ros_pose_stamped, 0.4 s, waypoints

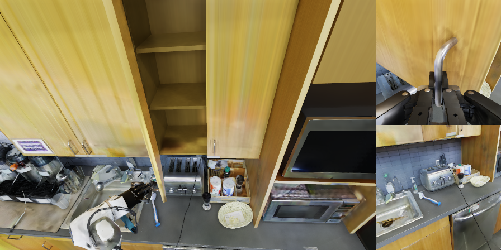R 476 279 564, 75 -60 -27, -62 -78 1, 10. Camera -2 37 1286, 79 9 -61, 6 -100 -7
pose: {position: {x: 0.4756, y: 0.2789, z: 0.5641}, orientation: {x: 0.754, y: -0.262, z: 0.568, w: 0.203}}
gripper: {position: 0.0095}

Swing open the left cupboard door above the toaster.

pose: {position: {x: 0.4708, y: 0.3234, z: 0.5644}, orientation: {x: 0.744, y: -0.300, z: 0.555, w: 0.223}}
gripper: {position: 0.0000}
